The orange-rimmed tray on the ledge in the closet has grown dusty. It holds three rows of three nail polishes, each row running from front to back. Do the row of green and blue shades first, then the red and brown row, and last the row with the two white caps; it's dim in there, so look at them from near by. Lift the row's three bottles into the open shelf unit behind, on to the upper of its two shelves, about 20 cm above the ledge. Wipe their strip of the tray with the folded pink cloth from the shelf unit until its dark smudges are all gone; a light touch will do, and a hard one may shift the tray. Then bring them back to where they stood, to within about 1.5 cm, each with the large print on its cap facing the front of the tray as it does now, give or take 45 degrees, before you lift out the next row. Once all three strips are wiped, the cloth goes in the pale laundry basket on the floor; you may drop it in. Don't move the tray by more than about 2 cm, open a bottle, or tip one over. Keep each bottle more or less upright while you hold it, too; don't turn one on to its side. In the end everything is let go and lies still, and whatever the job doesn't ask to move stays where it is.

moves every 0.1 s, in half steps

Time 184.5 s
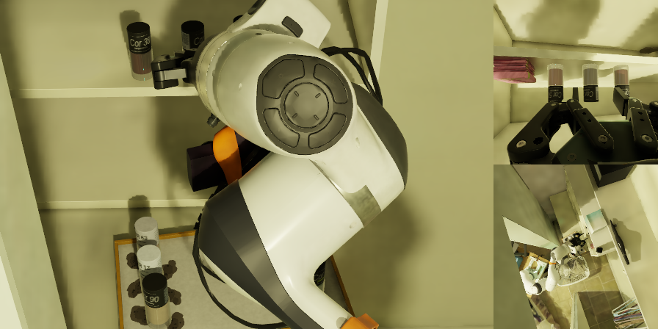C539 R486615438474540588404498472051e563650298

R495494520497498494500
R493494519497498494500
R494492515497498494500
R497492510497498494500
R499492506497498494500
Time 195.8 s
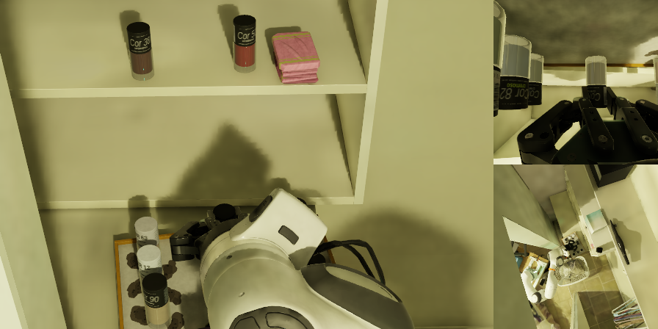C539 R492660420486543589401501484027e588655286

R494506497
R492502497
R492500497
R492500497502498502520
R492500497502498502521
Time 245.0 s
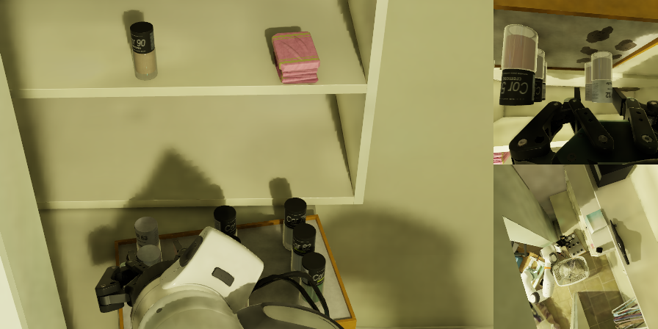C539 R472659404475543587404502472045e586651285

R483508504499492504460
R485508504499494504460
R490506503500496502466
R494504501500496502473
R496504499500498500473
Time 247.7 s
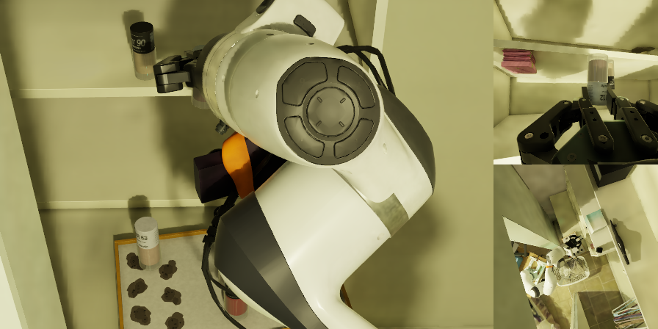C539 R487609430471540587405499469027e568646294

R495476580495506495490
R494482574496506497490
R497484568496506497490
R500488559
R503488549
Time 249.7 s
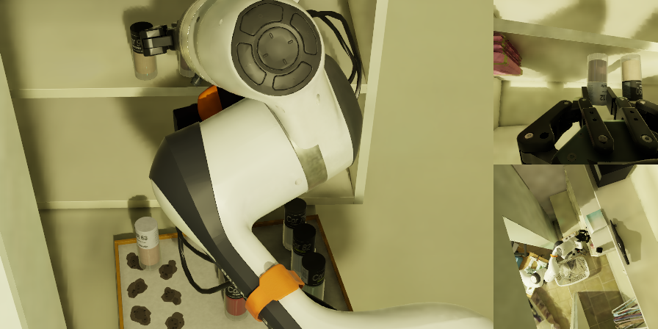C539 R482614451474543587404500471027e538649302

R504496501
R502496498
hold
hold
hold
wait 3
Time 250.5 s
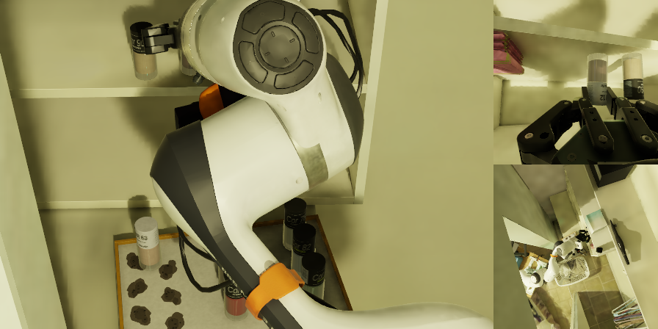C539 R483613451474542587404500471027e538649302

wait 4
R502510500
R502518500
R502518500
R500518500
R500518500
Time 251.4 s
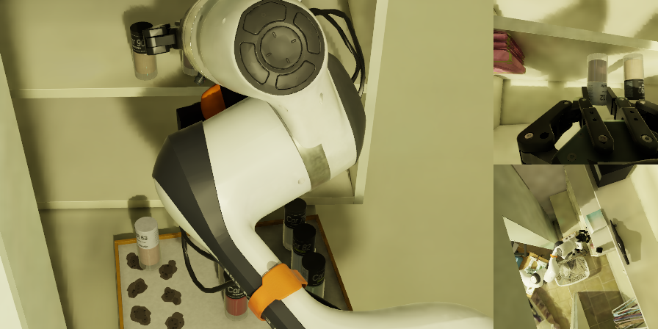C539 R483613451474542587404501471027e539649302

R498516500
R498514500500500502520
R498508500500502502520
R498504500500502502520
R498502502500500502513
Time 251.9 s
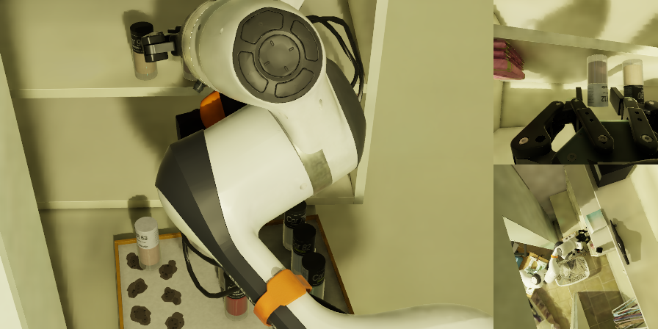C539 R483615450474543587404500472045e541650302

hold
hold
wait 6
R504498484
R508498471
R516498442
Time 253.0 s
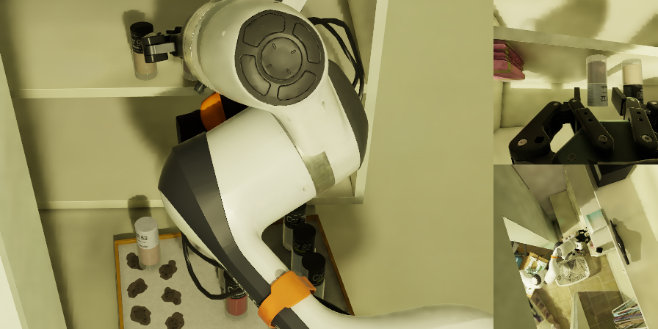C539 R483615449474542587404499471047e544650302

R524496416
R524500414
R517514403
R506528396499502496500
R499538387
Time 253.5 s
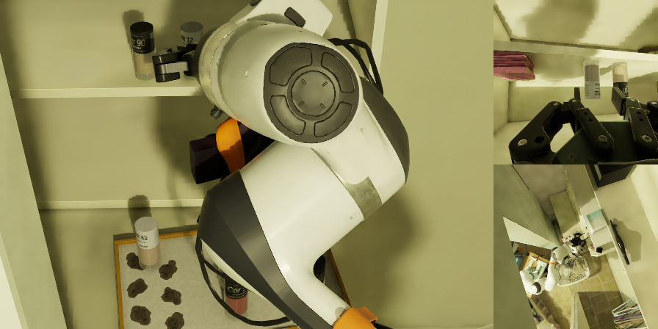C539 R486614437472541587404498470047e563648297

R489552389499504494500
R482562397501504494500
R475570406503506494500
R482552429503506494500
R477550434505504497500
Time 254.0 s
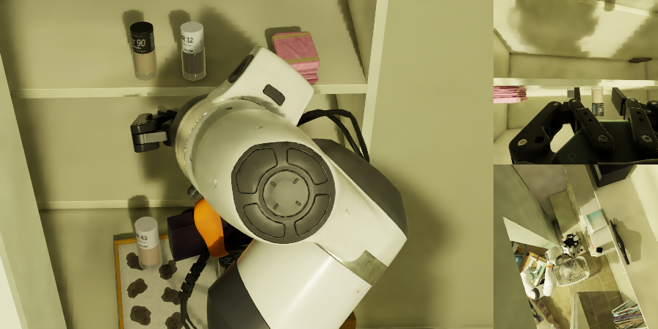C539 R481624423473541587404498471047e576648291

R475550436505504497500
R469556431506504497500
R477544444506504497500
R479550449506504499500
R479558451506504499500
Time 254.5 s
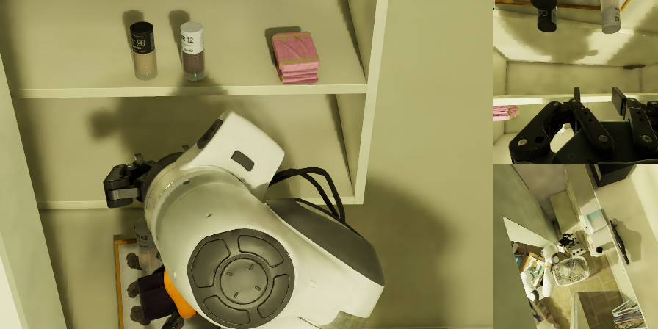C539 R475634414474540588404499472047e580648288

R475562448506504499500
R482550457504504499500
R488546468
R495542479
R498540486505502497500
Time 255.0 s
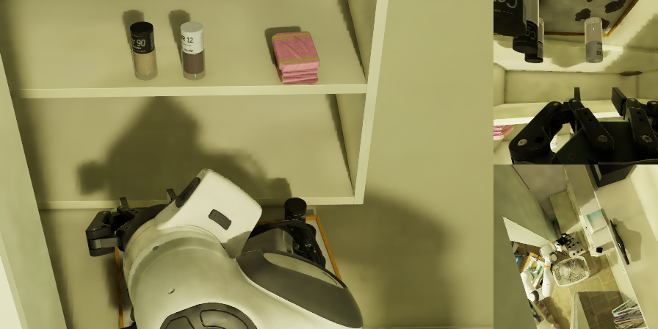C539 R471644409475539589404499474047e582648287

R497536490506502499500
R499528490
R499518490
R501514490
R501512492
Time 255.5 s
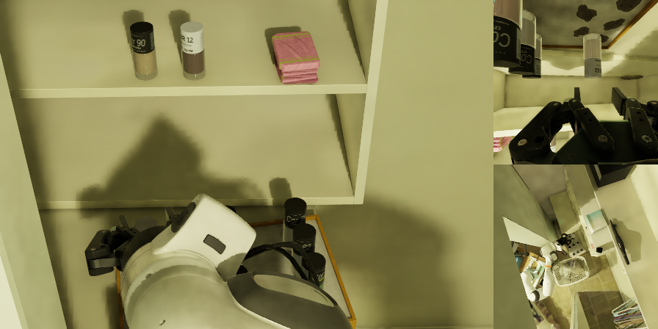C539 R470650409476539589403499474047e582649288

R501512494
R501514494
R501512494
R501506492
R501500492
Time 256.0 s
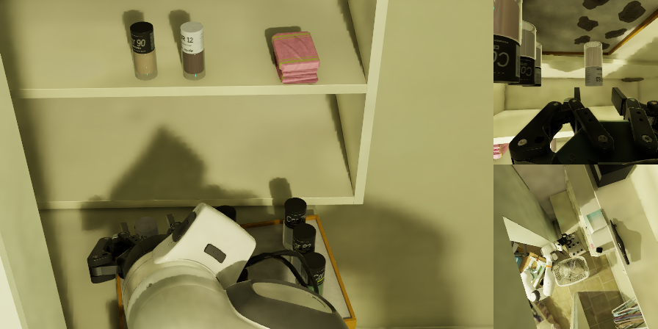C539 R470653410476539589403499474047e583650288

R501496492
R499494490
R499494490
R499494490
R501494492
R503494494
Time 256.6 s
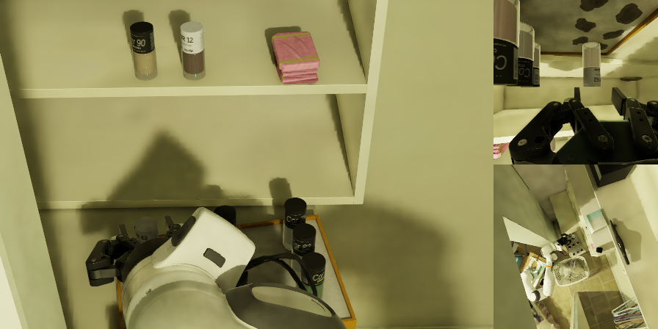C539 R470653409475538589403499474047e583650288

R505494497
R503494496
R502494498
R500496498
hold
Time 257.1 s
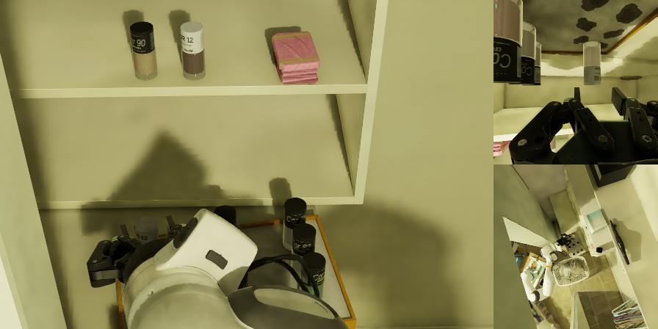C539 R470653408475537590403499474047e583650287

hold
hold
hold
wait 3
R498512512
R495520520
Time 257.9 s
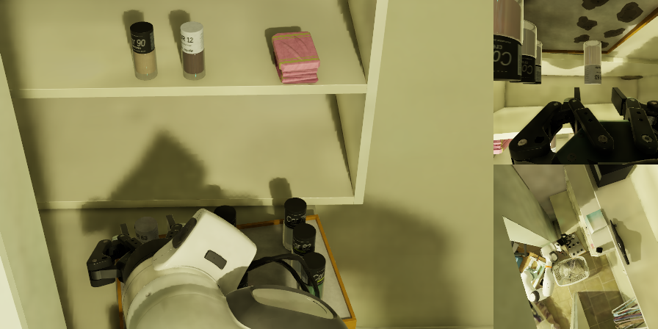C539 R471653408476537590403500474047e583649287

R491530535
R486536546
R481532550
R477528547
R479516533
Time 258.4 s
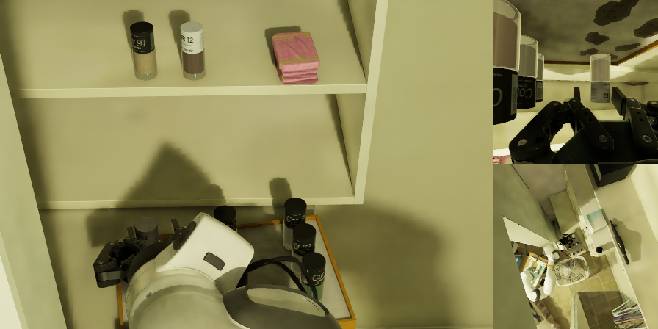C539 R471659414478537590403501476047e581650289

R481508524
R482504516
R484502512
R484504512500496502460
R484506510500496502460
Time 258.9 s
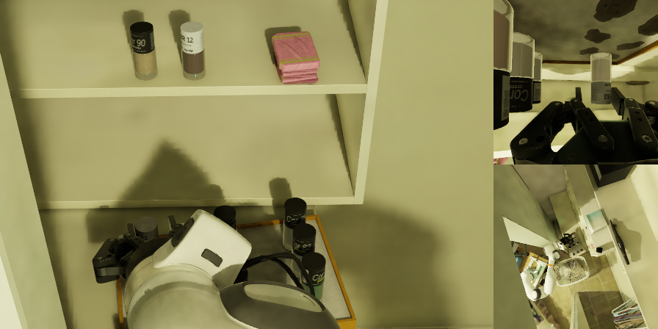C539 R470659415478537590403501476039e580651290

R484506510498496502460
R489506507498496502466
R495506505498498500473
R500506502500498498473
R500506500500498498473
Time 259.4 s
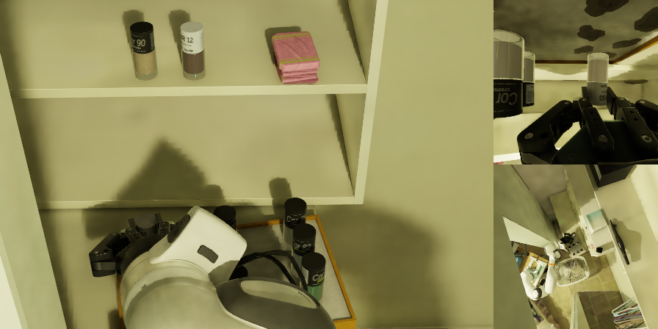C539 R468659417477537590403500475027e579652292

R500506498
R502506498
R502506498
R502504498
R503490496
R503474494
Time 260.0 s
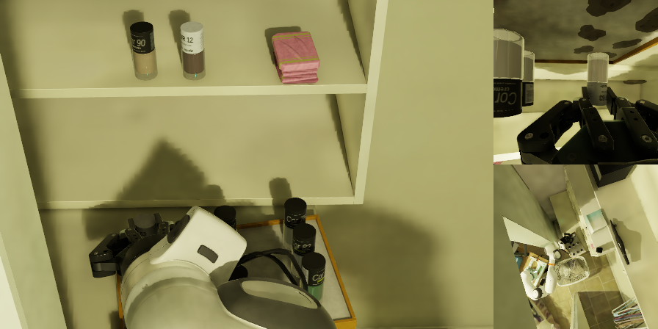C539 R468659417476537590403500474027e579653292

R506438489
R506404485
R513364482
R521344481
R542340490499506496490
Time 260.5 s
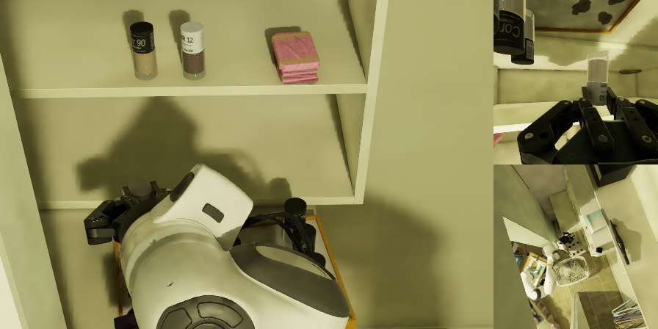C539 R469643415473537589404498472027e579651291

R559344500499508496490
R585360516501510494490
R601372528501510494490
R614386536499510496490
R618392540499510496490
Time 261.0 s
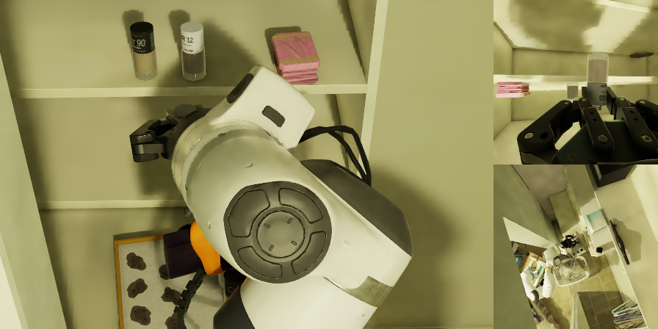C539 R485621420475536590404499474027e578647289

R613396546499510496490
R606400549499510496490
R576420561496508497490
R544438573496506497490
R517456567496504497490
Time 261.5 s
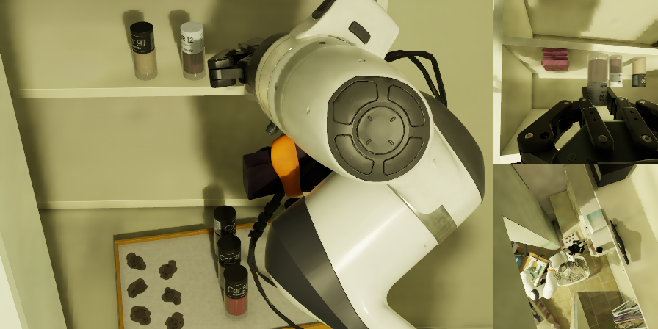C539 R502609433478536591403500477027e575647291

R496474574
R488482575
R488484573
R489488563
R495488554
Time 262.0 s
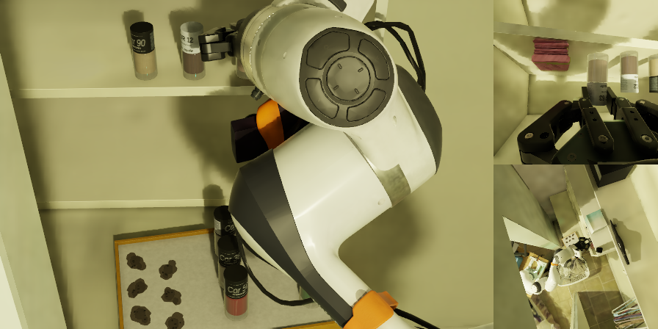C539 R499611446479538590403501477027e560649299

R498490542
R501488535
R504488529
R503482519
R504484515
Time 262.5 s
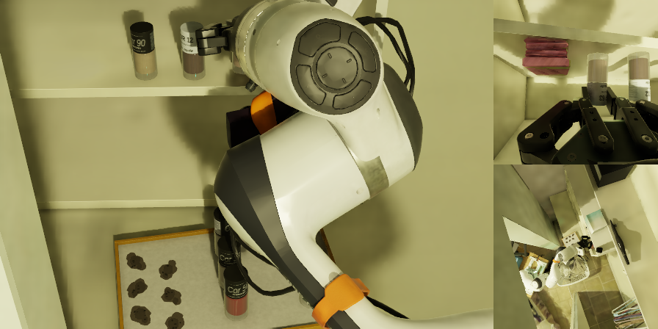C539 R498613452479539590403501477027e552650301

R503484510
R503488510
R502490512
R502490512
R503488508
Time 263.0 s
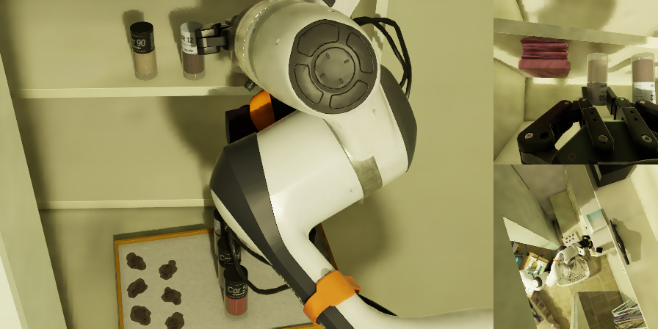C539 R497614454479538590403501477027e549651302

R503488505
R504488503
R504488501
R504488501
R504488501
R504488501
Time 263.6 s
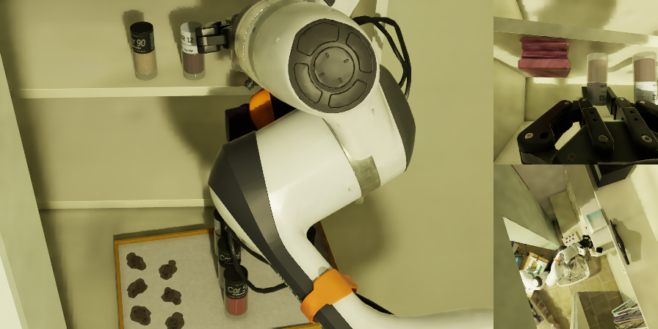C539 R498614455479538590403501477027e548651302

R502488498
R502488498
R502490498
R503492496
R501494496
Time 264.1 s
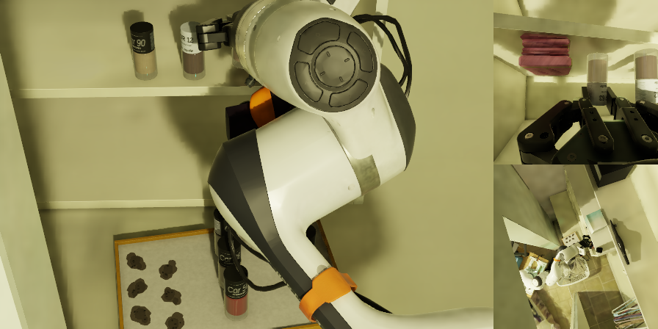C539 R498613455479537590403500478027e547651302

R501494496
R500496498
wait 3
R500504500
R500504500
R500504500
R500504500
R500504500
R500504500
R500504500
R500504500
R500508500
R500514500
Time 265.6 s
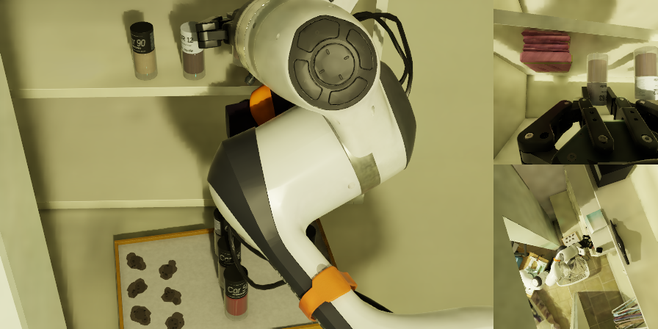C539 R498613455480537591402501478027e547651302

R500516498
R498520498
R498516498
R501512496
R501508496
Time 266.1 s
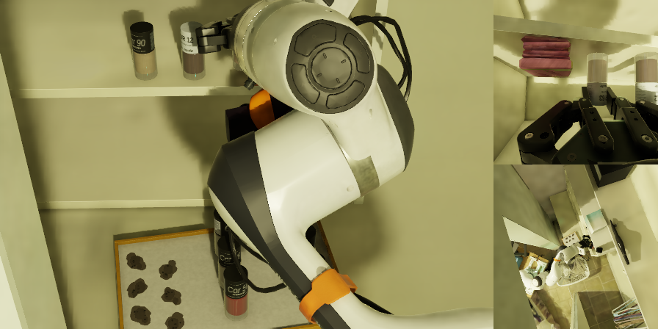C539 R498614455480538590402502478027e548651302

R501506496
R501506496499500504521
R501506496499502504521
R501506496499502504521
R500506498500500502513
